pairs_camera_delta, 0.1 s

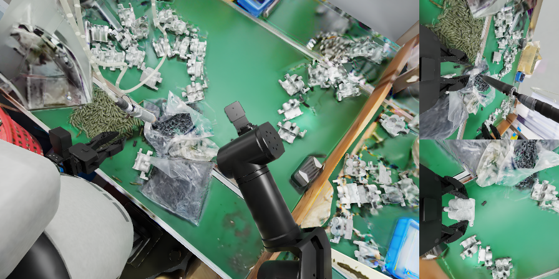R 133 24 843, 8 4 100, 87 -48 -5, 66. L -301 -10 802, 50 -47 73, 85 44 -29, 30. Camera 915, 0 -20 -98

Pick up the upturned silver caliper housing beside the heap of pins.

R: position x=+22 y=-8 z=+15 rotation rx=-10.0 ry=+2.0 rz=-10.7 grip=-42 | L: position x=-39 y=-45 z=+13 rotation rx=-1.6 ry=-9.4 rz=-5.9 grip=+42
